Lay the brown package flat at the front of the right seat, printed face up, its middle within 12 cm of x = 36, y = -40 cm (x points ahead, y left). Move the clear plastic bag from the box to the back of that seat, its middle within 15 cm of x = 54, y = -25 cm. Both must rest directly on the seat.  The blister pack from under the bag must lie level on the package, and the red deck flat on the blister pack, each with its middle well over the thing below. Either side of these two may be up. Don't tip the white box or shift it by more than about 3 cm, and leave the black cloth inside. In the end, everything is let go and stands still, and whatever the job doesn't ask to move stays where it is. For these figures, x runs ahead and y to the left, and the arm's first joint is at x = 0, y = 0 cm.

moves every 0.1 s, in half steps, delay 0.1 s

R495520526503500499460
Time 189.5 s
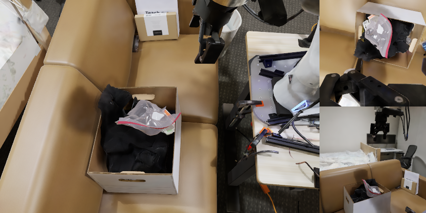C563 R521616345485598513509514401089e648553362

R492542551507502499460
R484570589511502496460
R477590619515502496468
R474604635517500497478
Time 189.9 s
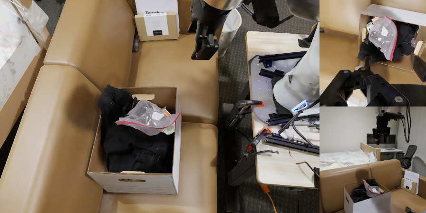C563 R520624353487598517507518402059e647553362

R471608641517500497487
R474608640518500495500
R475606638518500495500
R473606637518498495500
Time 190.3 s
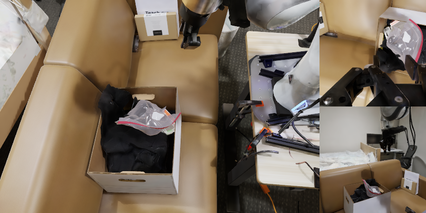C563 R516640374490596526505526404045e640551362

R473606637518498495500
R473606637518498495500
R473606637518500495500
R471608636518500495500
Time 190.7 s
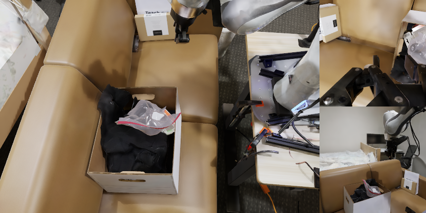C563 R513656394493594534507535406045e628550364

R469608635517502497500
R467610635515504496500
R465610634515506496500
R462608637517506497500
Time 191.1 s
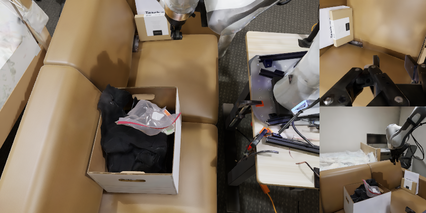C563 R512672413496591542507542410045e613551370

R458608637516506499500
R455610638516504499500
R454612639516504499500
R454614639517504497500
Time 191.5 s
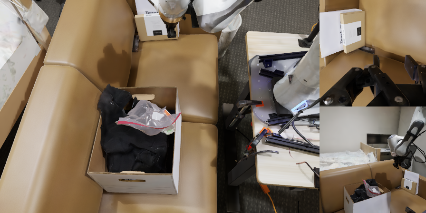C563 R509688433500587550507550414045e596557378

R453614641517506497500
R453614641518506499500
R452614643518504499500
R452616645518504499500
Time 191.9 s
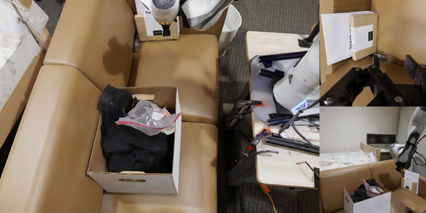C563 R505703452504582557507557418045e580567387

R453616646518502499500
R452616645518502499500
R453618648518502499500
R453618648520502500500
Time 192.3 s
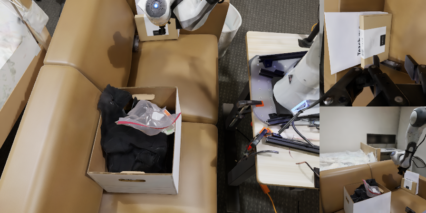C563 R502719471508577563507563423045e567583396

R450618649520502500500
R450618649520502500500
R450618649520500500500
R452614645521500498500
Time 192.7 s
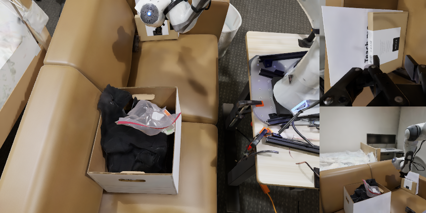C563 R499735490510572569507569428045e559603403

R456608640521500498500
R461588619517500497500
R465570601515500496500
R471542568510500498500
